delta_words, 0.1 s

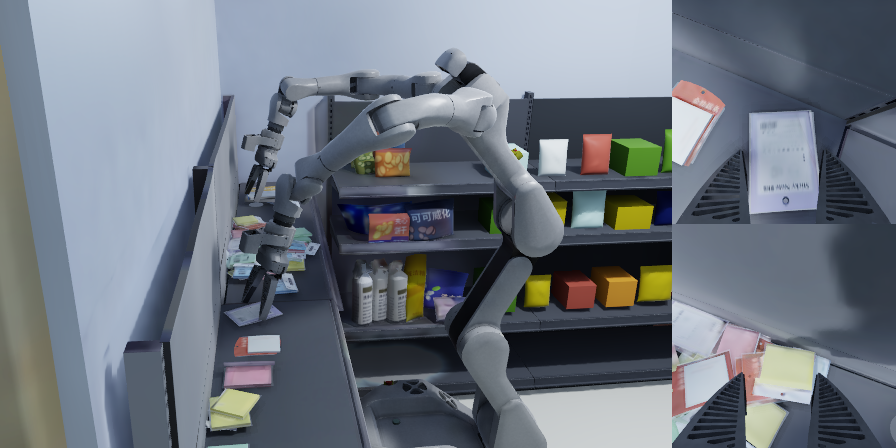R -299 701 2231, -34 93 -16, -44 0 90, 88. L -217 804 1558, -32 93 -17, -51 -2 86, 100. Camera 827, 0 34 94, 100 0 0

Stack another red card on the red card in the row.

R tipaway 0 close 1 L up 4 tipaway 0 open 1
